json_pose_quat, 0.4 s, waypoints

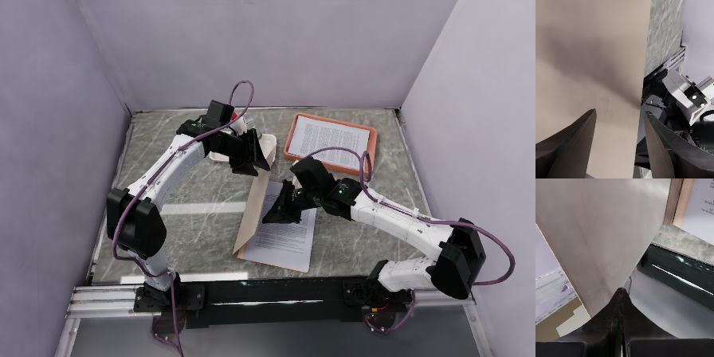R 167 16 209, 17 74 -66, -17 -63 -76, 0. L 309 32 238, 14 -72 -68, -13 -70 71, 50. Camera -180 31 957, 53 -2 -85, -3 -100 1
{"right": {"position": [0.167, 0.016, 0.209], "rotation": [0.413, -0.903, 0.114, -0.044], "gripper": 0.000}, "left": {"position": [0.309, 0.032, 0.238], "rotation": [0.389, 0.916, -0.032, 0.093], "gripper": 0.050}}

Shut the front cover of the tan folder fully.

{"right": {"position": [0.169, -0.021, 0.189], "rotation": [0.415, -0.902, 0.113, -0.044]}, "left": {"position": [0.314, 0.029, 0.250], "rotation": [0.396, 0.910, -0.029, 0.123]}}
